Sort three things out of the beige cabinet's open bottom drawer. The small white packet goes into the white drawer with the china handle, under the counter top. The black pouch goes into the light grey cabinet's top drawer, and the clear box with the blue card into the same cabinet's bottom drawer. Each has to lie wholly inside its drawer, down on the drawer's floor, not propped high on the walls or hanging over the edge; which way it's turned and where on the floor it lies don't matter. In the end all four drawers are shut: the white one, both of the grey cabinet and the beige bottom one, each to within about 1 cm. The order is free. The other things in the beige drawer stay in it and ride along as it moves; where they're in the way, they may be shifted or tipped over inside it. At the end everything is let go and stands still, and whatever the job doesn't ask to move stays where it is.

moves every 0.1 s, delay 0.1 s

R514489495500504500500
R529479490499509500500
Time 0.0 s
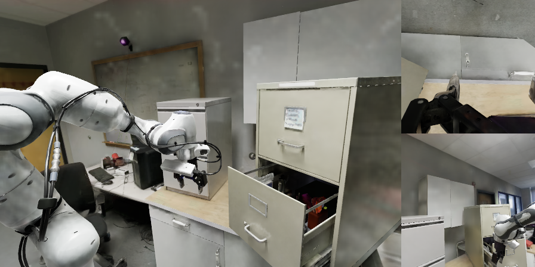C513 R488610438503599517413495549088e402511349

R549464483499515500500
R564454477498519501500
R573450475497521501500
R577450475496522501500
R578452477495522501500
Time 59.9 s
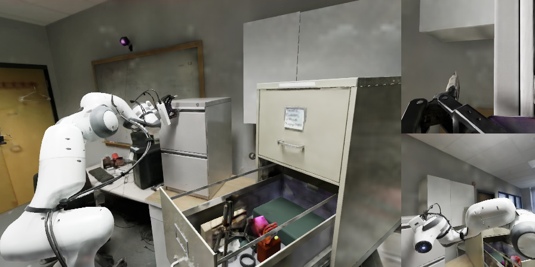C513 R470521567576469557516594530088e403530414

R497489493
R496488491501500499500
R495488489
R494488488
R493488487
R493488487
R494488487
R493488487
R493488487
R493489487
R493489487
R493488487
R494489487
R494489487
R493489487
R493489487
R493489487
R493488487
R489488479502500498500
R485487471
R483486465502500498500
R481486462503500499500
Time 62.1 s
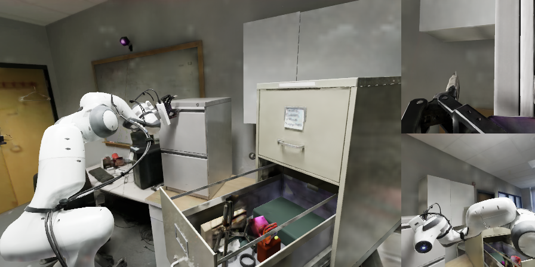C513 R469521565576469557517594530088e402528413

R481486461504500499500
R481486462504499498500
R481486462505499498500
R481486462505499498500
R480486459506499498500
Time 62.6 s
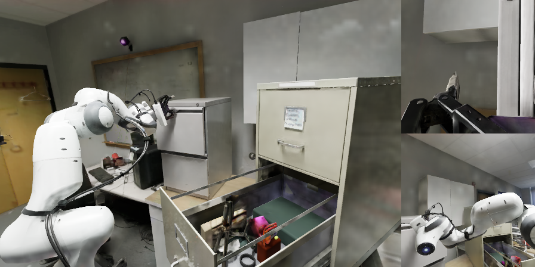C513 R465521559576468557517594530088e401524407

R479486457507499497500
R476486452507499497500
R500500500500500500500
R500500500
R501501502
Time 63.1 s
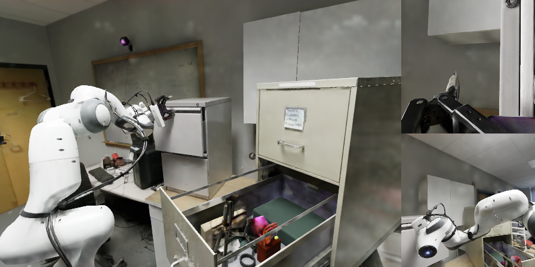C513 R463521555576467556518593531088e401522403

R501501502
R501501502
R501496501499499500500
R501491499498498501500
R499489497
R497487494
R496487491500499499500
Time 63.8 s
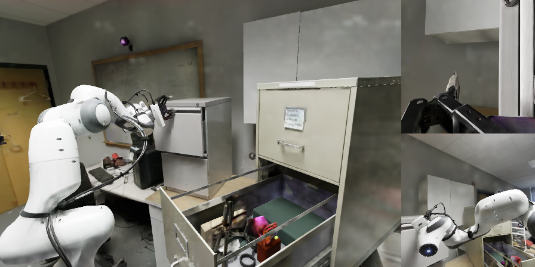C513 R464521556576469557516594530088e401522403

R495487489
R495487489
R495487489
R495487489
R495487489
R495487489
R495487489
R495487489
R495487489
R495487489
R495487489
R495487489
R495487489
R495487489
R492487484502500499500
R489487478
R485487469503500498500
R481487461503500498500
R476487452505500497500
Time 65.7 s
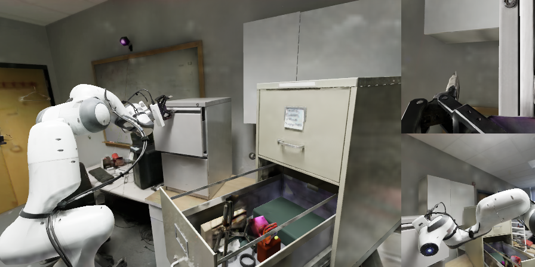C513 R462521554576469557516594530088e401520400

R473487446506500497500
R470487440507499496500
R469487436508499496500
R473487443507499497500
R472487442506498497500
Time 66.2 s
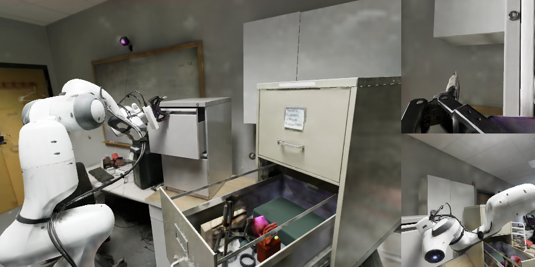C513 R455521541576465555519593532088e403515389

R471487440505498498500
R473487444505498497500
R472487441504499497500
R470487439504499497500
R472486443503499496500
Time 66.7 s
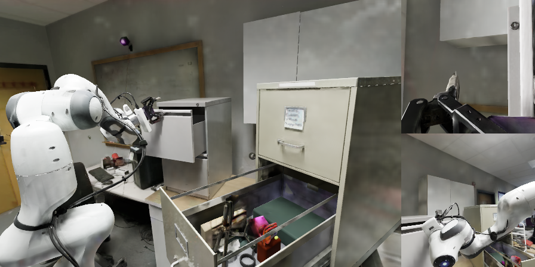C513 R448521528576465555517592535088e407512377

R471486441503499496500
R470486438502500496500
R474486447502500495500
R474487446502500495500
R474488446502500496500
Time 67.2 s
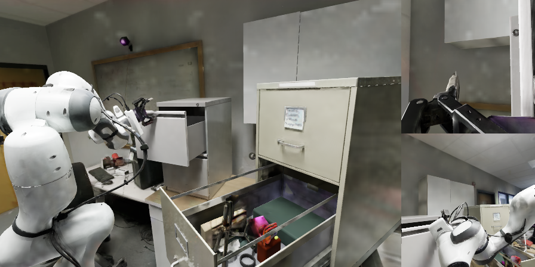C513 R441521515575465555517592536088e411510366

R475490448502500496500
R476492450502501496500
R479497456501501496500
R482502463500501497500
R487508472498501498500
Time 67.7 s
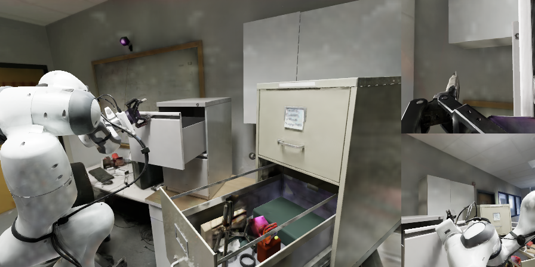C513 R436521505575464555517591537088e414511358

R490512478496501499500
R493516483494501500500
R494519485493501500500
R494519486493501500500e500501488
R496520489490501501500e501501486
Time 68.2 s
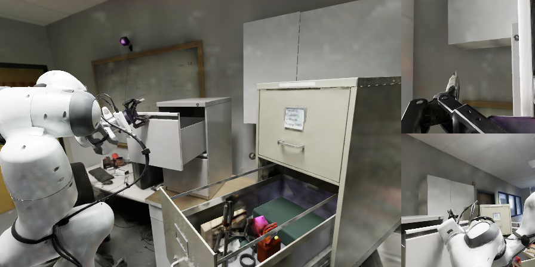C513 R435521504576465556516592535088e416511355

R497521493486500503500
R498518495485500504500
R499516495485500504500
R498515494489500502500
R497515493492500501500
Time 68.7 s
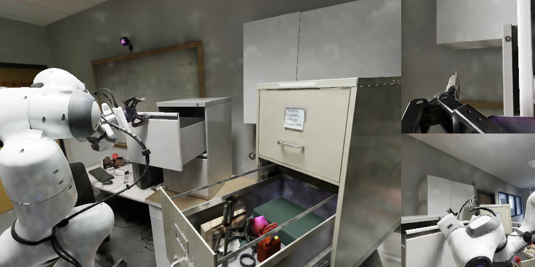C513 R435521504577475559511596526088e417511353

R497515493494500499500
R497515493494500499500
R497515493494500499500
R497515493494500499500
R498515493495500499500
